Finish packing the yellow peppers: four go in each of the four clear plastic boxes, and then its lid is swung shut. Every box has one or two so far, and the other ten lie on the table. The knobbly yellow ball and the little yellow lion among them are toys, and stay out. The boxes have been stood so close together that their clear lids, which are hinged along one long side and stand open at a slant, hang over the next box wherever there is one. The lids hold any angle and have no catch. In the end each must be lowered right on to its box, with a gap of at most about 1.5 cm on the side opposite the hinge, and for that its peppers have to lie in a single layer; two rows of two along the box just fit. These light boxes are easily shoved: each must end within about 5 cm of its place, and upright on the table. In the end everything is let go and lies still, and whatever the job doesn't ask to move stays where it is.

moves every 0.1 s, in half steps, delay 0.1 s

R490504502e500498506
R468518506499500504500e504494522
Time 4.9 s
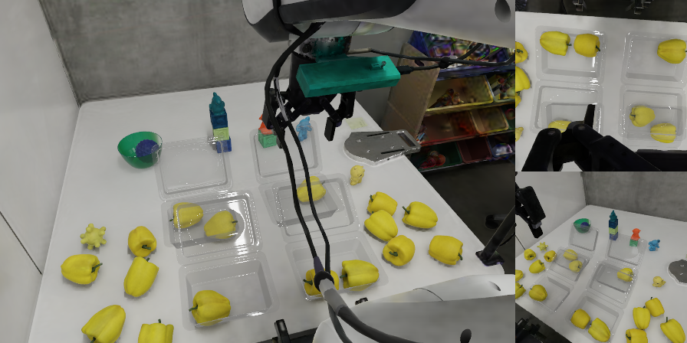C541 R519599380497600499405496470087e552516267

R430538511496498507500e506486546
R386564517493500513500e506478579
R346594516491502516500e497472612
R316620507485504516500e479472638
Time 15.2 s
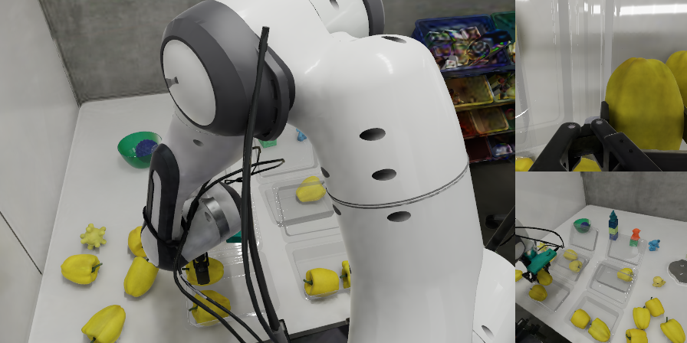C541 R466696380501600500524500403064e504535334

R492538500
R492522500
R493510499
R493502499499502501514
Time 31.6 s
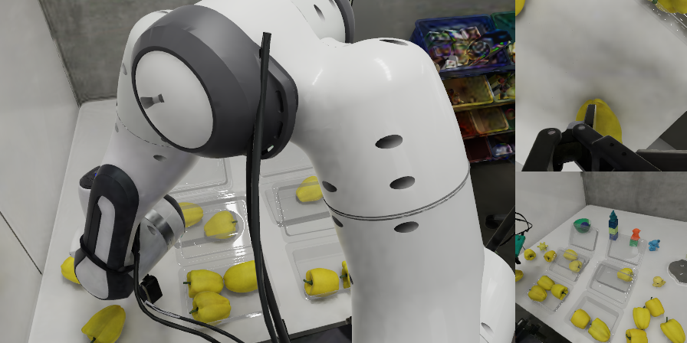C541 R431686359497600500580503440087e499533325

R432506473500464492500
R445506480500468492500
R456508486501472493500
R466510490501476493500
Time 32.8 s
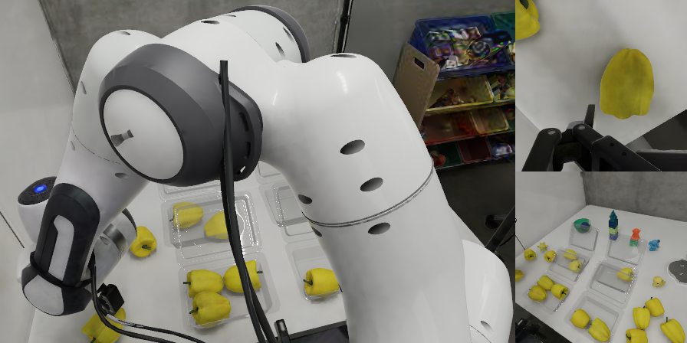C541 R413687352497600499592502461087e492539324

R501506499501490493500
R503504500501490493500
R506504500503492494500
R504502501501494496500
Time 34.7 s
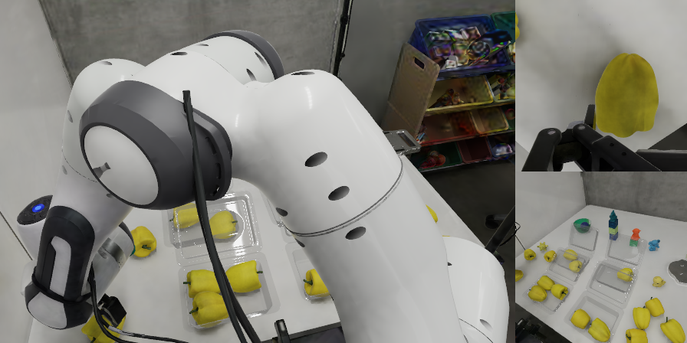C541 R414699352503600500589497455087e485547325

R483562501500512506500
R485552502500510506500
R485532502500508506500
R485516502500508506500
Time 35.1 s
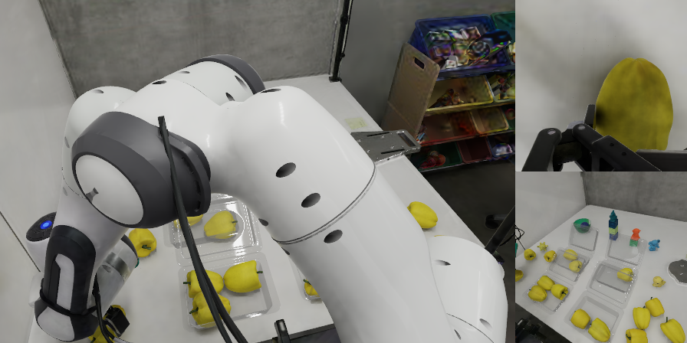C541 R414708352503600500588497453087e481553326

R486506501500508506460
R487500499500508506460
R489500498500508506460
R491500498500508506460
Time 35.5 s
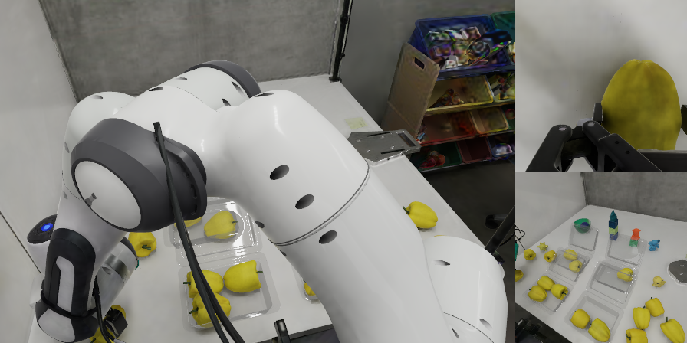C541 R413708352502600500588498453068e481554327

R493502496500506506467
R496504496499504504469
R500504497499502501469
R503504497499500501469
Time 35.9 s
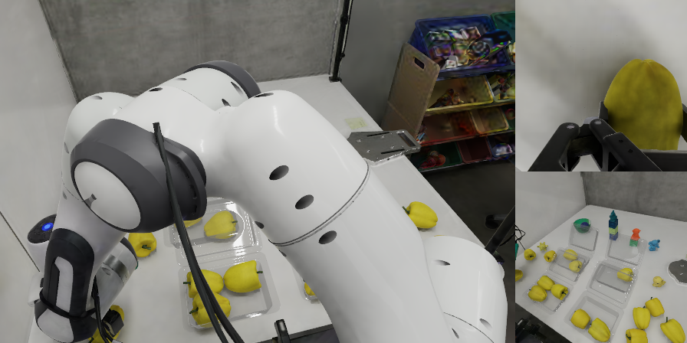C541 R412708352501600500587500450066e481554326

R503504497
R503504497
R503504497
R503504497
R506480497500502500490
R508456497500504500490
R543430504500516500490
R578406510500524500490
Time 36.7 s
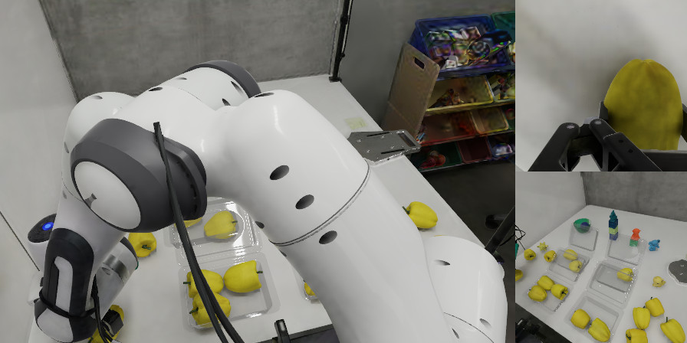C541 R412707352500600500585500448066e482552326

R604402514500528500490
R617408515499528499490
R618418514499526499490
R591440505499518499490
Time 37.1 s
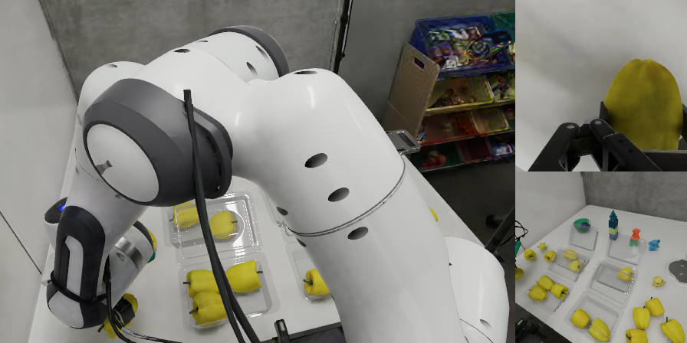C541 R424697356500600500577500436066e489543325

R586446504500518500490
R588450502500518500490
R598448506500522500490
R578454504499516499490
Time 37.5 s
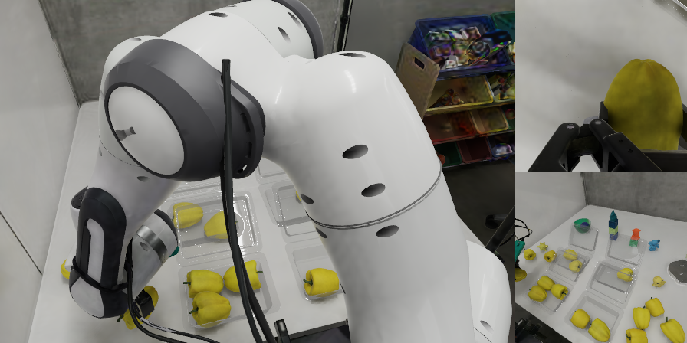C541 R436692357500600500570500429066e495536324

R582454505500518500490
R585454508500518500490
R598454509500522500490
R578460504500516500490
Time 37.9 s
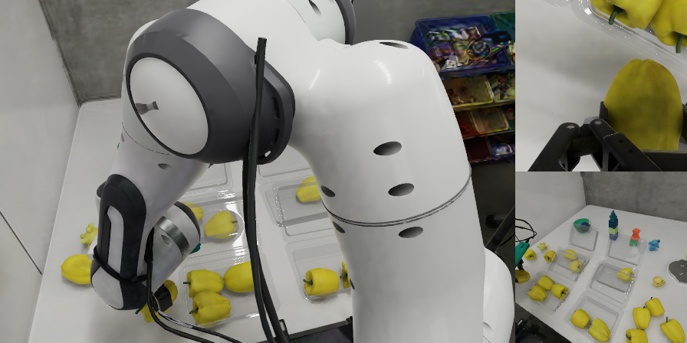C541 R447689360500600500563500422066e501531323

R581458507500518500490
R585460505499518501490
R597458507499522501490
R577464505500516500490
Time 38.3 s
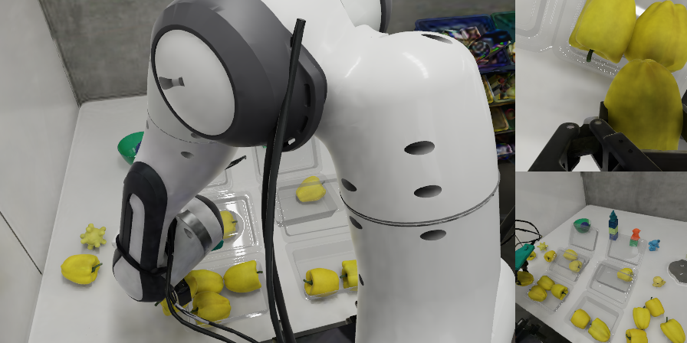C541 R458686362500600500554500416066e507527323

R581466507500516500490
R584466506500516500490
R594468508499520501490
R575472504500514500490
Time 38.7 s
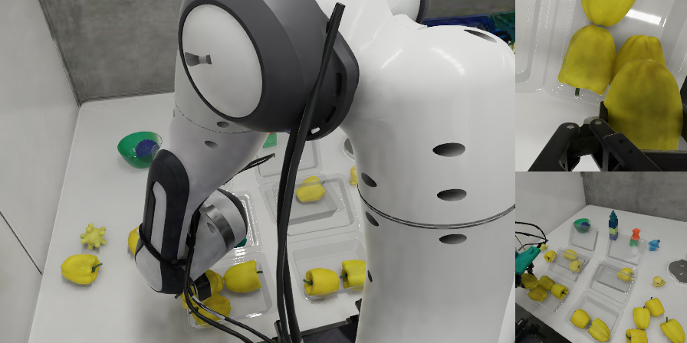C541 R469684364501600500545499411066e512523322

R579474505501514501490
R578478507501514501490
R581482507499516501490
R577484505499514501490
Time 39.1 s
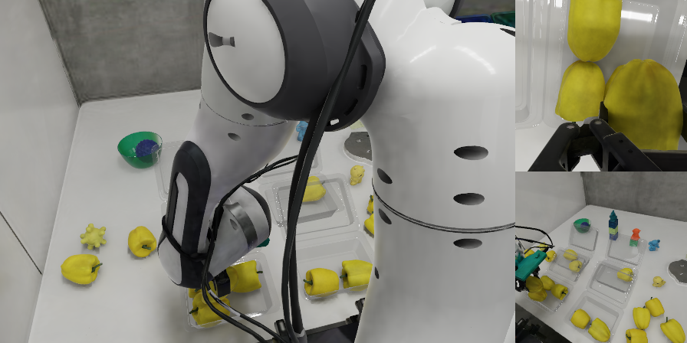C541 R480683366501600500535500406066e517521322

R564490504499510501490
R550496502500506500490
R538500500500504500490
R530502500500502500490
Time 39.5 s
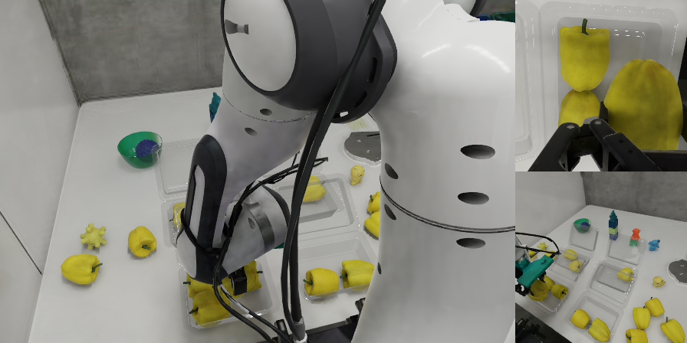C541 R488683367501600500529500404066e519521322

R527504500499502501490
R526506502
R524508500499500501490
R521510501499500501490
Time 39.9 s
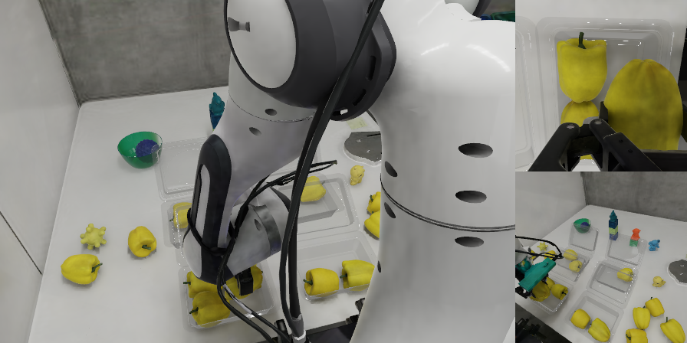C541 R491684368500600500525500403066e520521323

R515510498
R511508497
R507504495
R504500496
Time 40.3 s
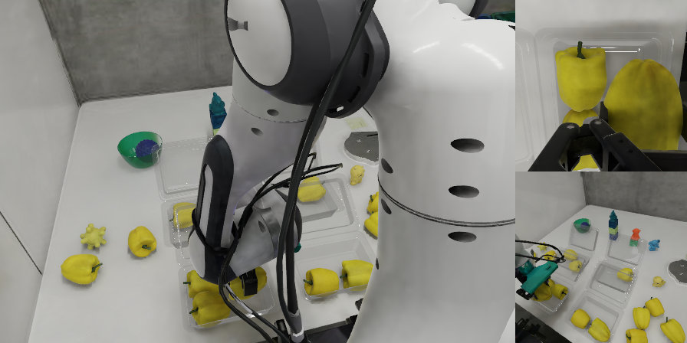C541 R493685368500600500523500403066e520521325

R503500497
R503498497
R503498497
R503498497
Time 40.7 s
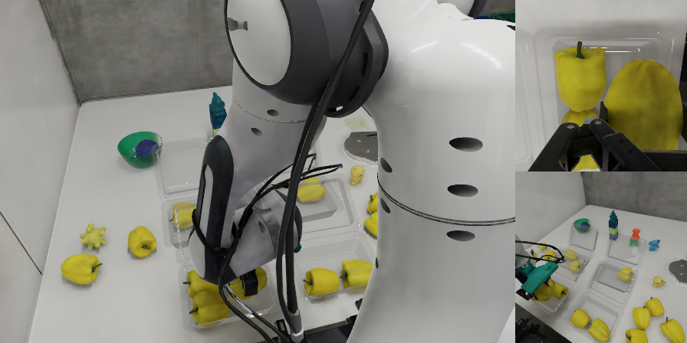C541 R493685368500600500524500403066e520522325

R503498497
R503498497
hold
hold
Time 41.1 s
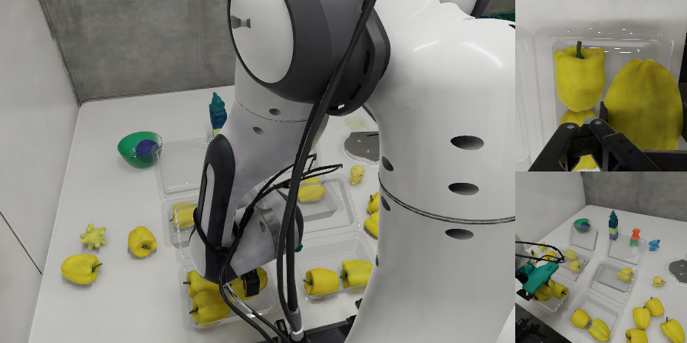C541 R493686368500600500526500403066e520522326

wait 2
R503514503500498500490
R509532505500494500490
R510558507500494500490
R512580508
R507584507
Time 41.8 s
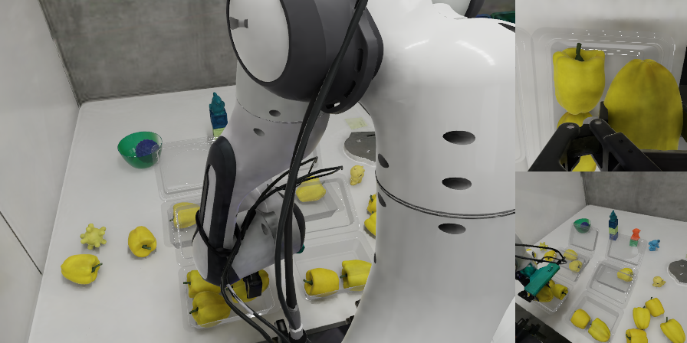C541 R495691367499600500528500404066e518525330

R500580508
R493568510
R492558512
R492540512
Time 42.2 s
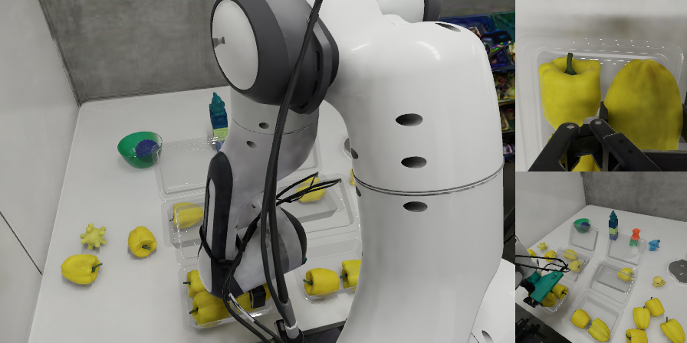C541 R496698367500600499528499404066e515530337

R492528512
R493518510500498500514
R493514510501498501512
R495512509501498501512
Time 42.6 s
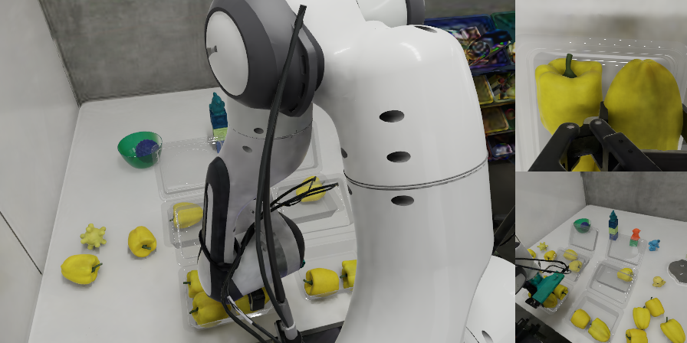C541 R495700368500600499528499404071e514533339

R496512507500498500506
R497512506
R497510503
R500506503
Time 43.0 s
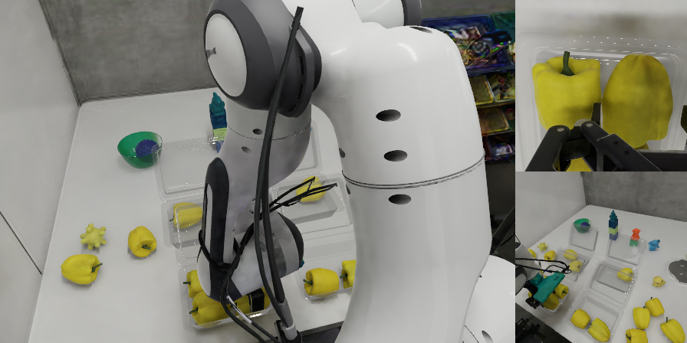C541 R495701368500600499529499404077e513534340

hold
hold
hold
hold
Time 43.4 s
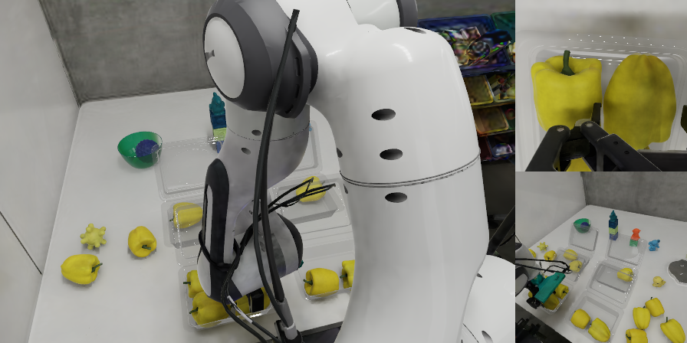C541 R495702369500600499530499404077e513534340

R500472500
R500446500
R480418528493500499500
R461396548483500495500
R449396564479502494508
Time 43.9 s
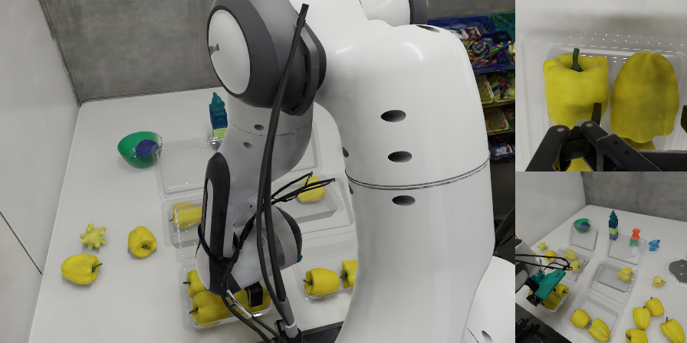C541 R492696372500600497530497405077e516531337

R444408573480502495508
R448426569480502495506
R464454545483500495500
R461466543483500495500
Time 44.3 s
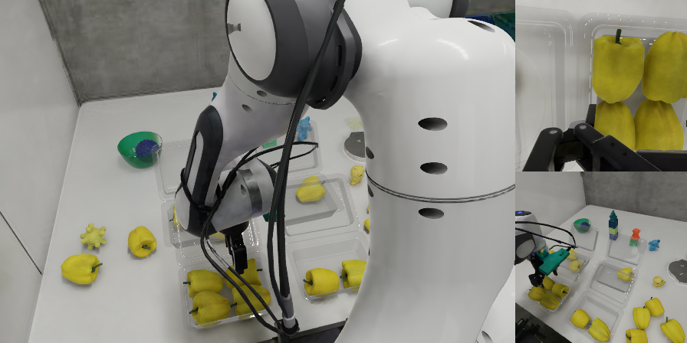C541 R484684384502599489529489405085e519526333

R458470546481500494500
R447468555479500494500
R455476546483500495500
R451480550481500497500
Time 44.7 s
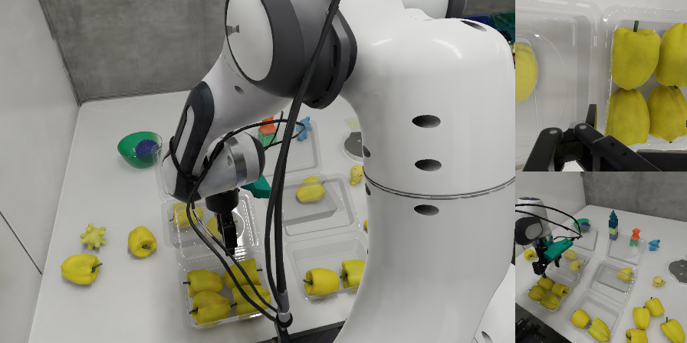C541 R479678392504598482529482406085e519528335

R448480553480500495500
R440476559477498495500
R447480549481498497500
R441482552481498497500
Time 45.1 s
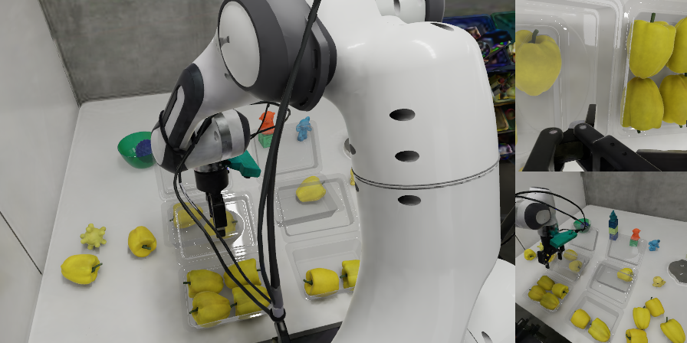C541 R473675401506597475528475407085e516532340

R440482553479498497500
R433480561477498495500
R440484551480500498500
R436488552480500498500
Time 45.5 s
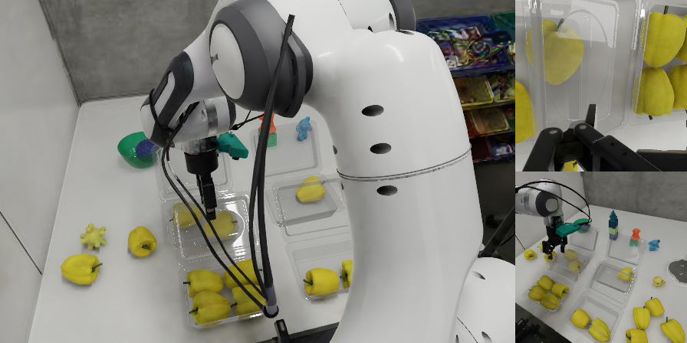C541 R467672410508595469528468410085e513540346

R433490552479500497500
R430490552479500497500
R430492550480500498500
R442496531484502499500
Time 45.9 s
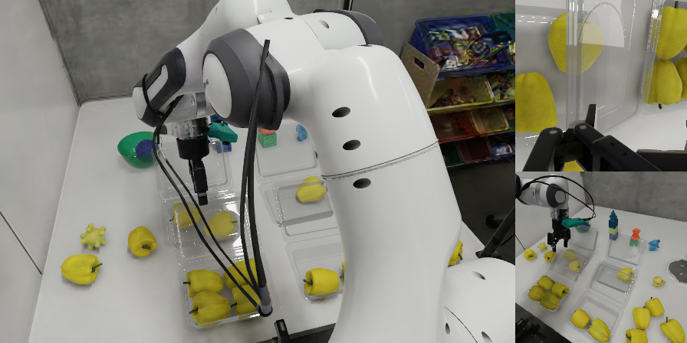C541 R462670419510592462528461412085e510550353

R447504522486502501500
R452506513487502499500
R452506510487502499500
R454504506489502500500
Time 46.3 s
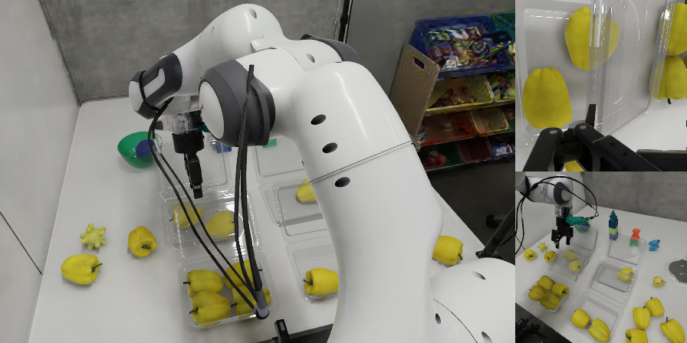C541 R459673424511590459528457414085e507560358

R455502505489502500500
R456500500489502500500
R457498499489502500500
R456498498490502502500
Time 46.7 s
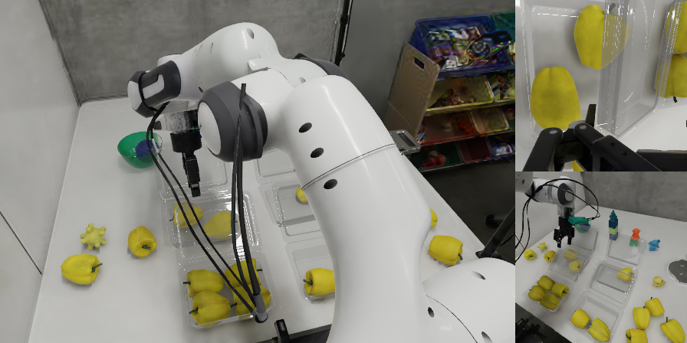C541 R457675426512589456527455415085e506569360

R459496495490502502500
R461494489492502503500
R464490486492502503500
R465486482492502503500
